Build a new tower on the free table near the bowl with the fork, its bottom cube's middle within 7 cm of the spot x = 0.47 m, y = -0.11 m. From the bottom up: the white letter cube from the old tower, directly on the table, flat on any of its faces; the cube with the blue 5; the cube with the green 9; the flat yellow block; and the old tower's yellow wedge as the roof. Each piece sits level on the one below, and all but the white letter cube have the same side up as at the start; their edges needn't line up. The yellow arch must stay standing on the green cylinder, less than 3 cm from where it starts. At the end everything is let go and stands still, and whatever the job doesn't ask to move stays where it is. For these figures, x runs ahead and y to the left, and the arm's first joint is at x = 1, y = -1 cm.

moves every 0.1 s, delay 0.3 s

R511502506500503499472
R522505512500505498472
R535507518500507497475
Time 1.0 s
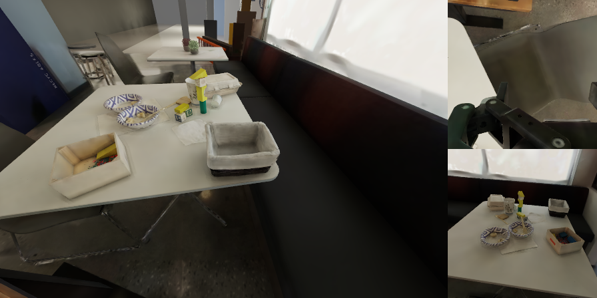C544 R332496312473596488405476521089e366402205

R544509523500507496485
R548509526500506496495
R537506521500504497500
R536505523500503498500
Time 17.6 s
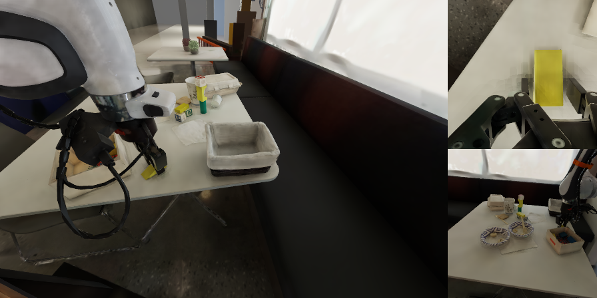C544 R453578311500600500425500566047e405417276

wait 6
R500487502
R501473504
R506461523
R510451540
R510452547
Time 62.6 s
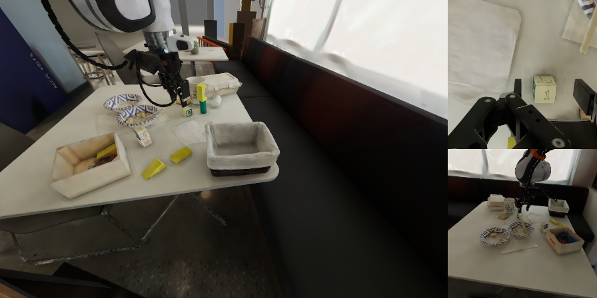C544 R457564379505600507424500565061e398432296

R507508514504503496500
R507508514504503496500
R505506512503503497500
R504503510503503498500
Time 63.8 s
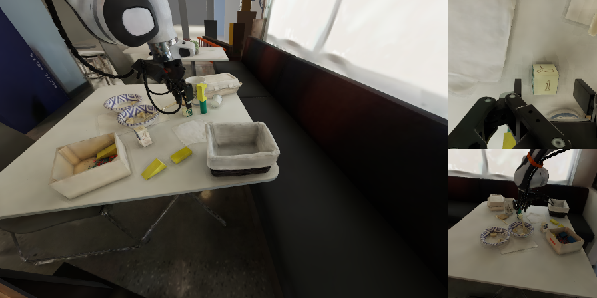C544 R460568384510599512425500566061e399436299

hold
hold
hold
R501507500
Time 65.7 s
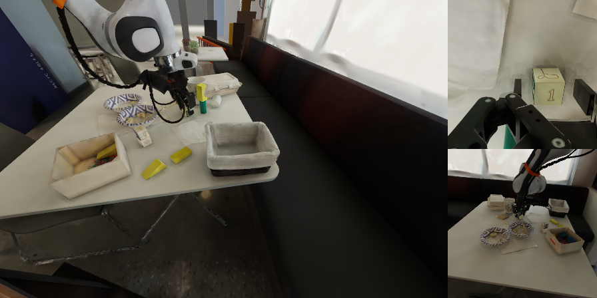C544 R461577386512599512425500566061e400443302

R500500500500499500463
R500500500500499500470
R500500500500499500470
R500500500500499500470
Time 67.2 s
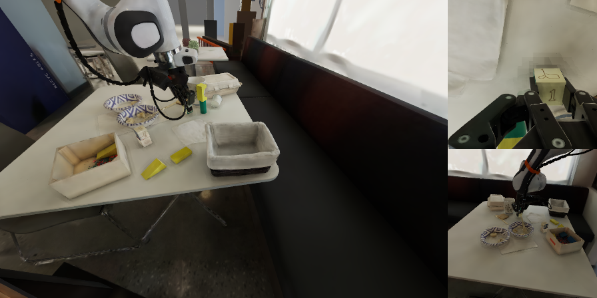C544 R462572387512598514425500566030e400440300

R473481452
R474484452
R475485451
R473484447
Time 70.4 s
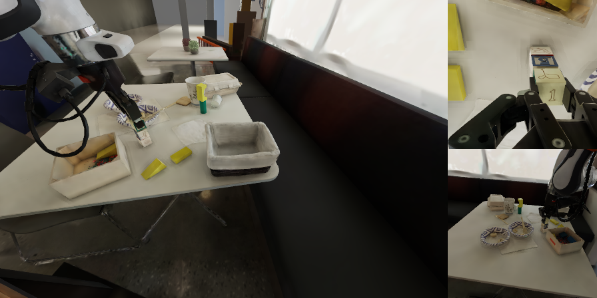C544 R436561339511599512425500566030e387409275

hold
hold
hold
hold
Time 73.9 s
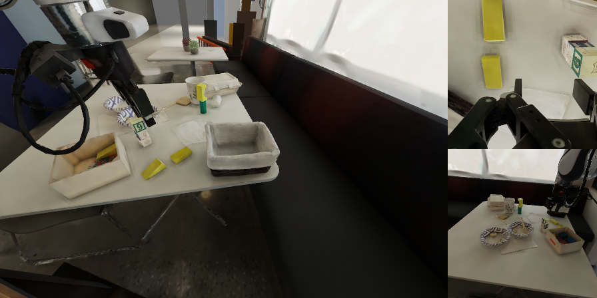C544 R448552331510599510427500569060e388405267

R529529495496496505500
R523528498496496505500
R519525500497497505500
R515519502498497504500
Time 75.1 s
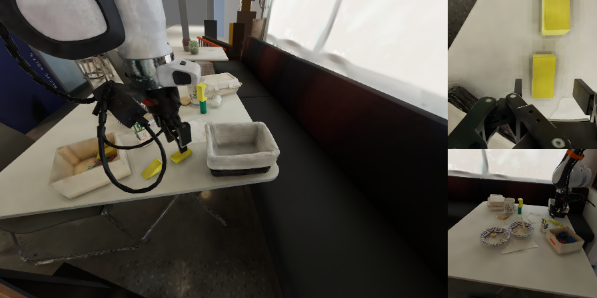C544 R468568323503600501427502568060e403417278

R502503503499497503500
R501501503500497503500
R500500503500497503500
R500499503500497503500
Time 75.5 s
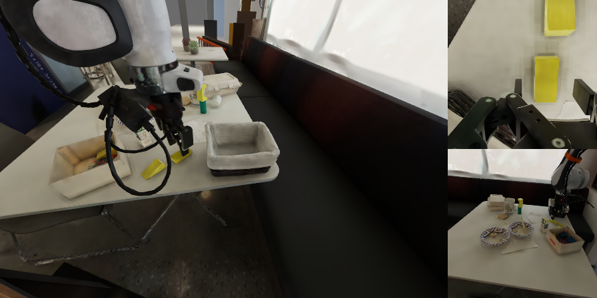C544 R468571323502600500427502568060e404419279

R500499503500498503500
R501499503
R501500502
hold
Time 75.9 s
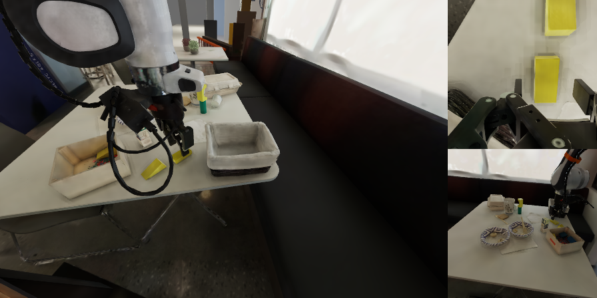C544 R468571323502600500426501568060e404419279

hold
hold
hold
hold
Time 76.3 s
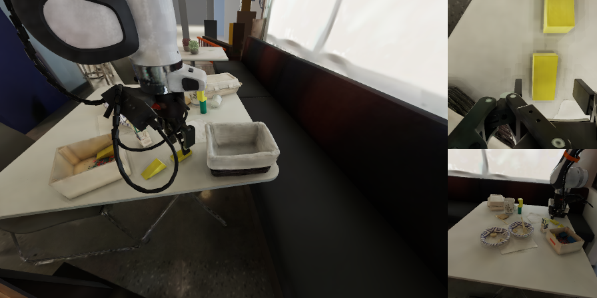C544 R468571324500600500426500567060e405420279

hold
R500506500
R499512500
R499517500
R501519501
R503517502
R504514503
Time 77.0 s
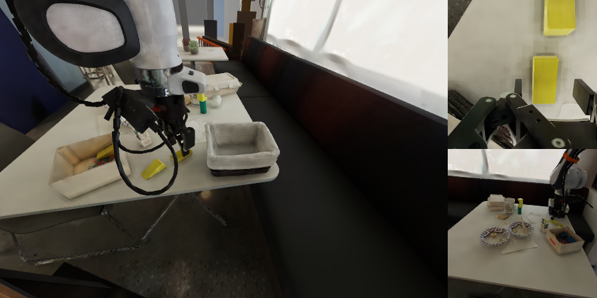C544 R468573323499600499426499567060e405421280

R504509503
R504505503
R504503503
R504501503
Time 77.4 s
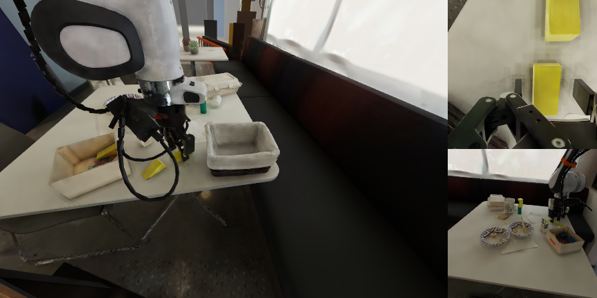C544 R467577323497600499426499567060e407423282

R503501502
hold
R500501500500499499460
R499500500500499500460
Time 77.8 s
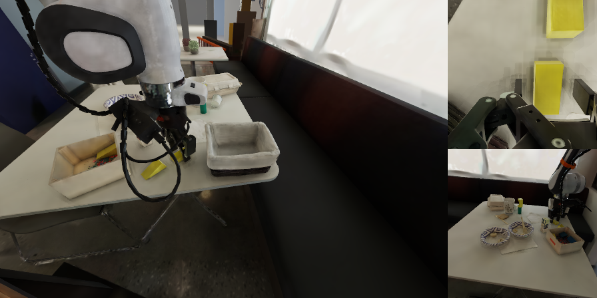C544 R468578323499600499426500567060e408424282

R499500499500500500460
R499500499500500500460
R499500499500500500464
R499500499500500500472
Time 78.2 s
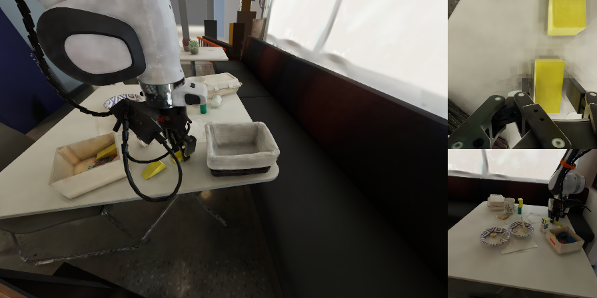C544 R468578324500600500425500566042e408424283

R499500499500500500472
R499500499500500500472
hold
hold
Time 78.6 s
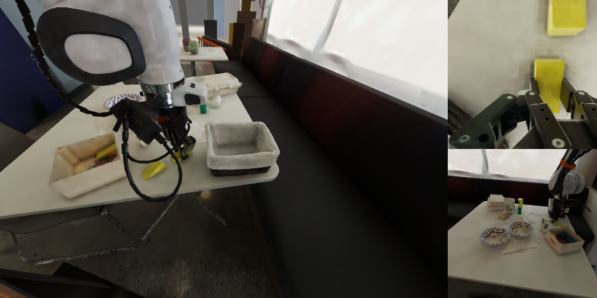C544 R468578324500600500425500566029e407424282

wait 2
R499488499
R499477499
R491457503
R482440505
R465434510
R450436513
R444448513497501501490
R445460510497502501490
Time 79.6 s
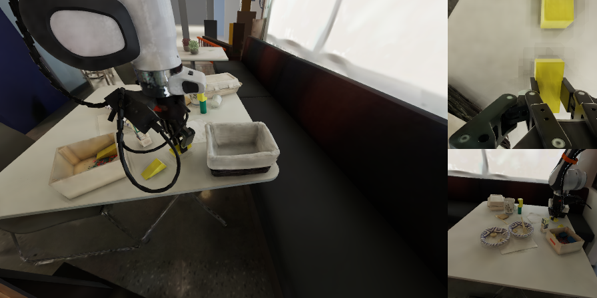C544 R468573326501600502425499566029e405421281

R451469507496502501490
R456476505496503500490
R462479504496503500490
R467482503497503500490
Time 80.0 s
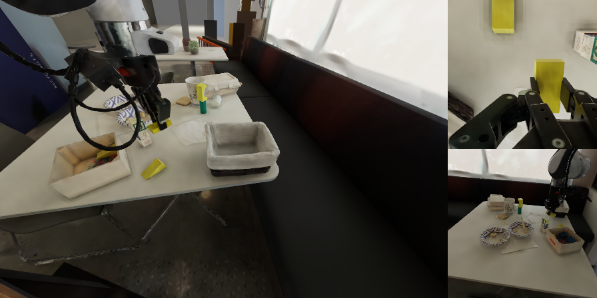C544 R453557334500600503424498565029e394411274

R473484501497502500490
R479485499497502500490
R484491498497502500490
R488495497497502500490
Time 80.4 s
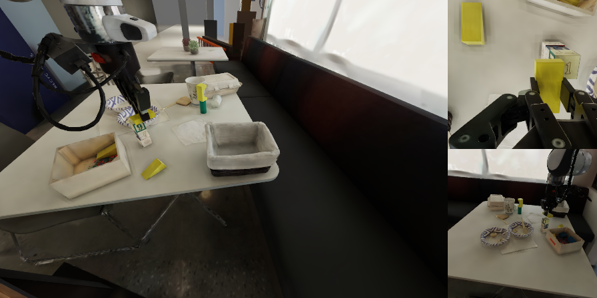C544 R442553338500600502424498565029e388407271

R491499497497502500490
R492500497497502500490
R494500499497503499490
R496502499497503499490
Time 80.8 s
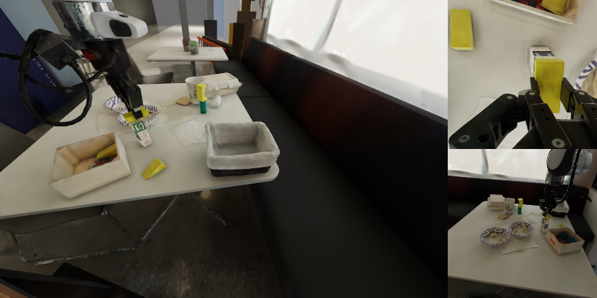C544 R437553338499600502424498565029e387407270

R497504500498502499490
R499505500498502499490
R500504500498502499490
R501502501
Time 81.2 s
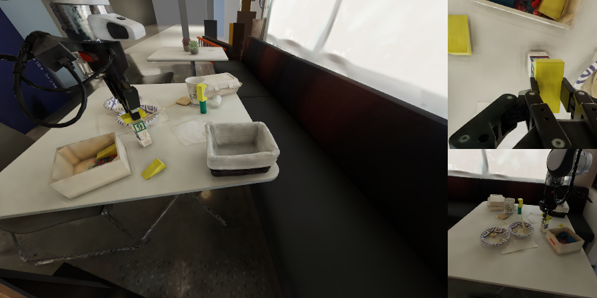C544 R436554338499600501424498565029e386407271

R501500502
R501499503
R501499503
R501499503
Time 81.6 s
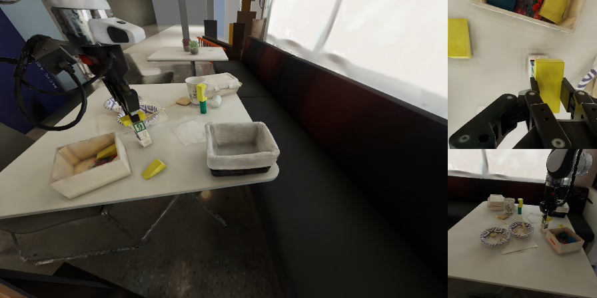C544 R435555337498600500424499565029e386407271

R502499503
R503499502
R503500501
R503500499
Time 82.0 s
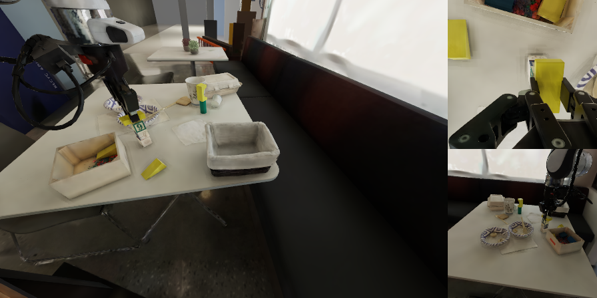C544 R435555338499600500425499567029e386407271

R502501498
R501500498
hold
hold
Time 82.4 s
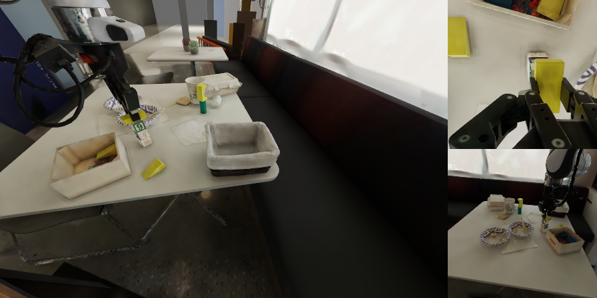C544 R435555338500600500426500567029e386407272

hold
R499501500
R499503499
R499503499
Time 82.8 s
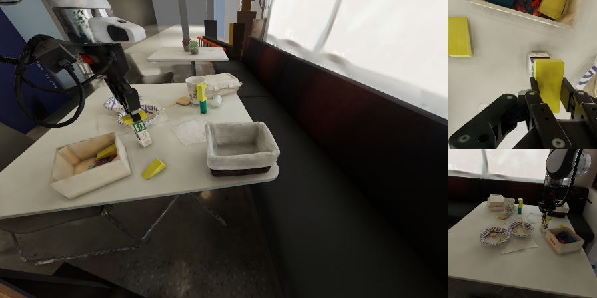C544 R435555338500600500426500567029e386407272

R500502500
R500501500500500500532
R500501501500500500532
R500500500500500500532
R500500500500500500523
R500500500500500500513
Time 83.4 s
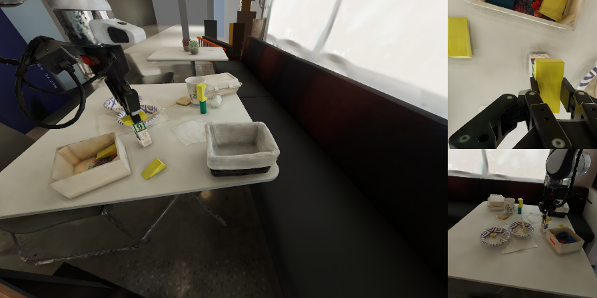C544 R435555338500600499426500567033e386407272

hold
hold
hold
hold
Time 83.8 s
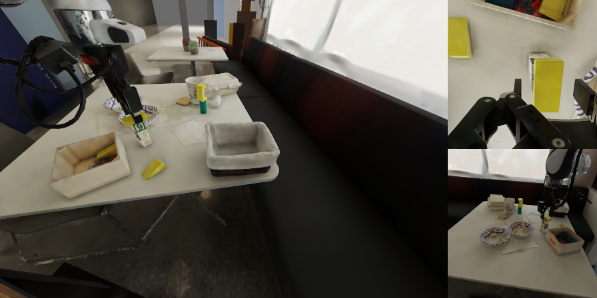C544 R435555338500600499426500567061e386407272

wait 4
R500488500
R500475500
R507472487
R513471474
R515476467
R516486459
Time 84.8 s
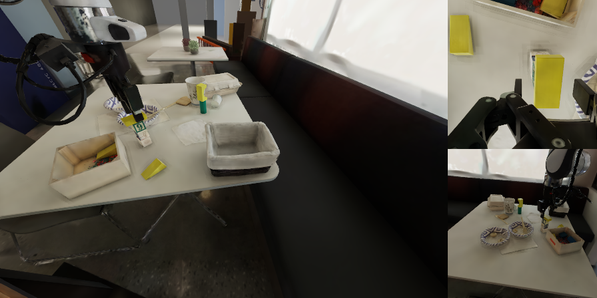C544 R436554338501600499425501567060e386407271

R516495456501497502500
R515501456501497502500
R516509458502496501500
R516515462503497501500
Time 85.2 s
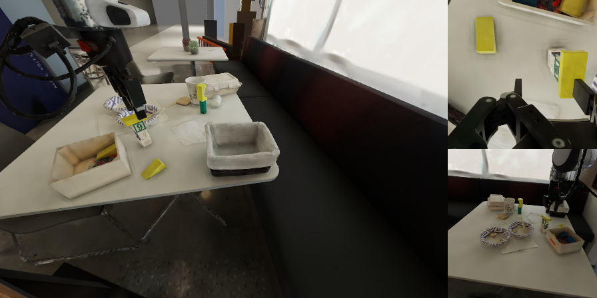C544 R443549331501600498427502568060e386405266

R514518467503497500500
R511526474503497501500
R508530482503498500500
R506532488503498500500
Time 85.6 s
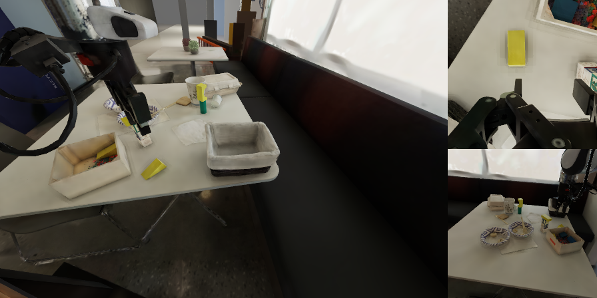C544 R449552319500600497426502567060e389405264

R504530492503498500500
R503524495503498500500
R502519497503498500500
R502515500503498500500
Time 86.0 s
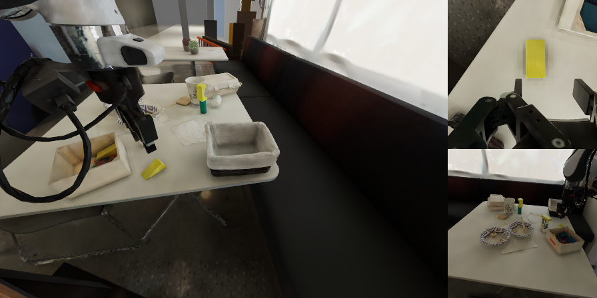C544 R452560312500600497426502567060e392407267

R502512502503499500500
R502511503503499500500
R503511503503499500500
R503511502503499500500
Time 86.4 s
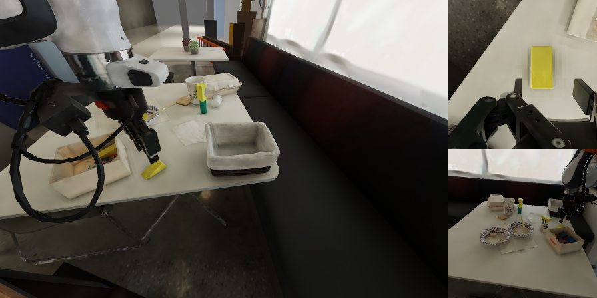C544 R453566311500600497425502566060e395410271

R503511502503499500500
R502508502503499500500
R502505502503499500500
R502502503503499500500
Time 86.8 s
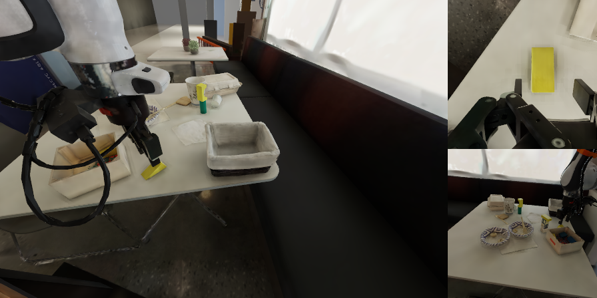C544 R453568311500600497425502566060e396411273

R502501503503499500500
R502500503503499500500
R501501502503499500500
hold
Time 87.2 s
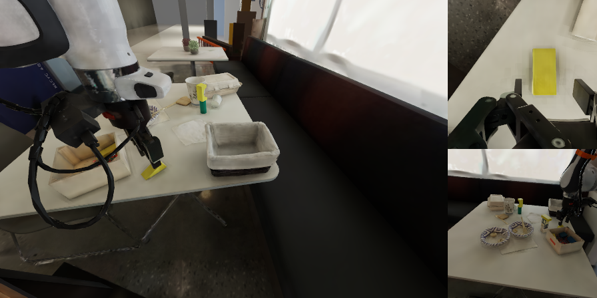C544 R453570310499600497425502566060e398412274

hold
hold
hold
hold
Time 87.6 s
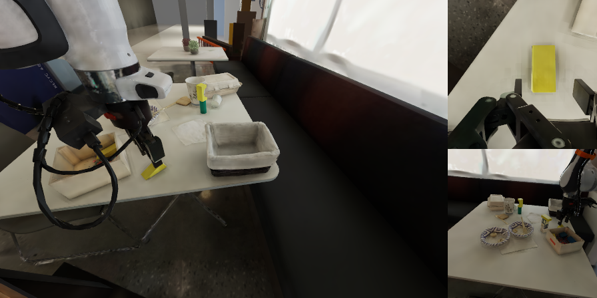C544 R453570311499600499425500566060e398412274

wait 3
R499507499
R499514499
R499519499
R500521499
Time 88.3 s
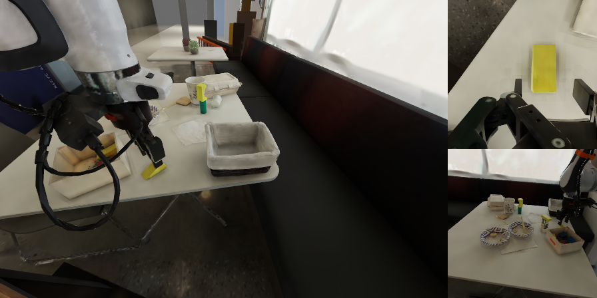C544 R453570311500600500424500566060e399413274

R502519500
R503516502
R504510503
R504505504
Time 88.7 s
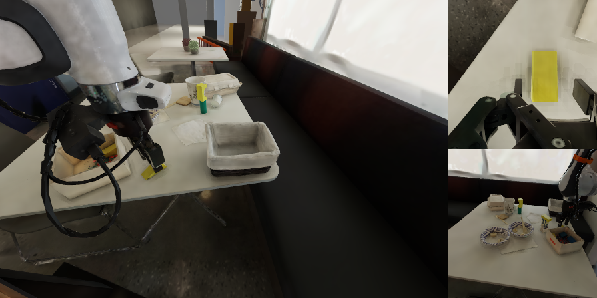C544 R452574311500600500425500566060e400415276

R504502504
R504500504
R504500504
R504500504
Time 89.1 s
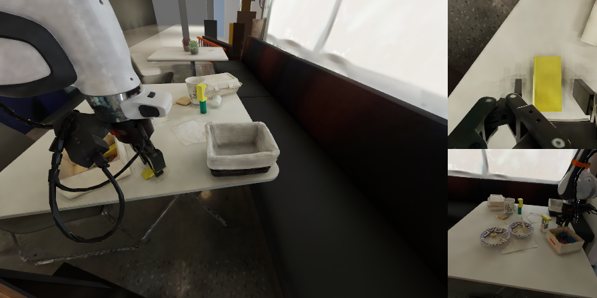C544 R452578310500600499425500566060e402417278

R503501503500500500460
R501501502500500500460
R500501501500500500460
R499501500500500500460
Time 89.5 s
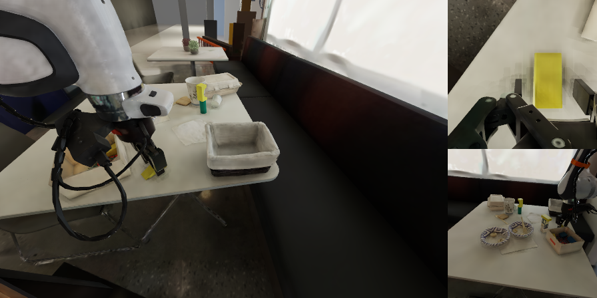C544 R453578311500600500425500566059e403417278

R499500500500500500464
R500500500500500500471
R500500500500500500471
R500500499500500500471
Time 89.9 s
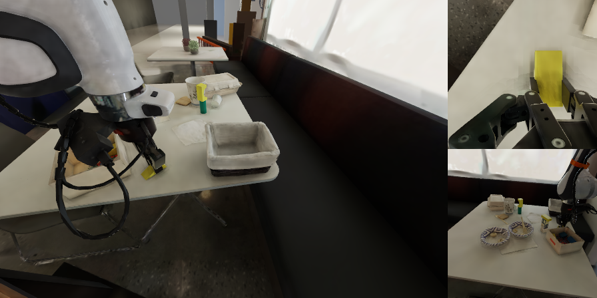C544 R453578311500600500425500566030e403417278

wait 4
R500488500
R499476500
R497455504
R493436507
R482426518
R472424525
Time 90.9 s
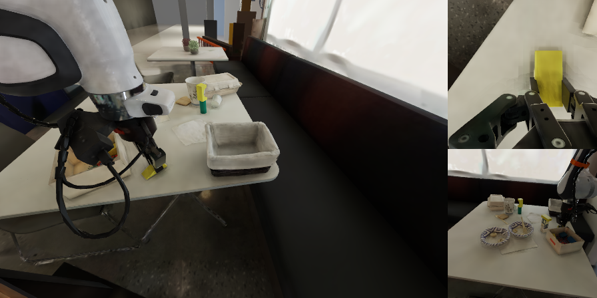C544 R454578311500600500425500566029e403417278

R464439529499503501490
R463454528499503501490
R465467526498503501490
R469477524497503501490
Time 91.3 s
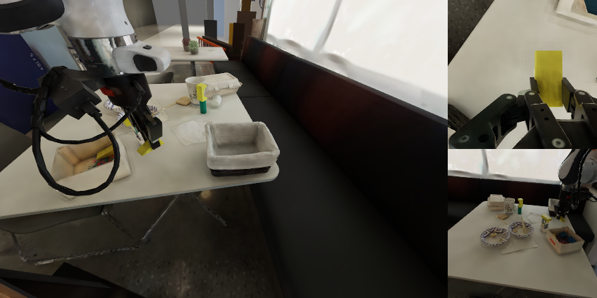C544 R453559319501600501423500564029e393408270

R474482523497503500490
R479485522497503500490
R483487518497502500490
R486489514497502499490
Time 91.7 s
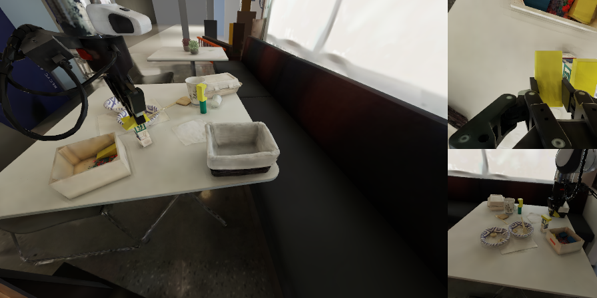C544 R443550330499600502424498565029e387404266

R490495509497502499490
R492499505497503499490
R494503503496503499490
R495505503496502499490
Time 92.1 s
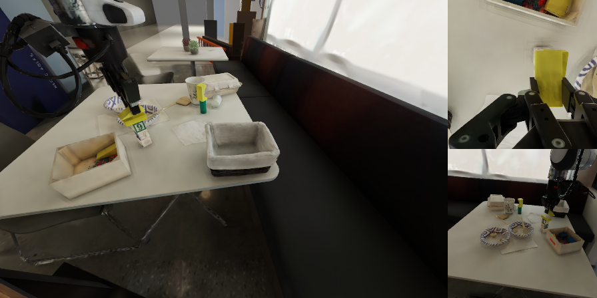C544 R438548337499600503424498565029e385404266

R497505503496502499490
R498507502497502499490
R499508501497502499490
R499507500498502499490
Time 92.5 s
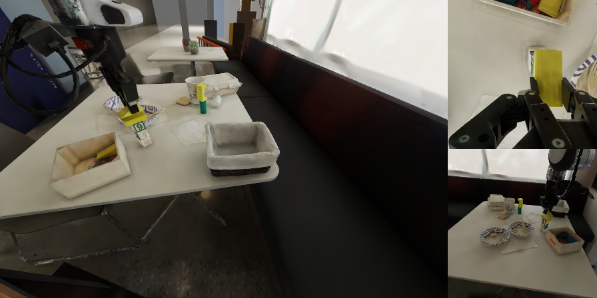C544 R436549338499600502424498566029e385405267

R499504501498502499490
R500502502499503499490
R500500502499503499490
R500499502499503499490
